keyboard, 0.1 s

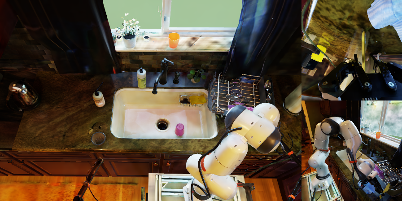R 731 1359 624, 70 65 29, -61 34 72, 34. Camera 1423, 0 86 52, 100 0 0

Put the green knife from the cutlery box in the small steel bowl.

> f1 w1 x1
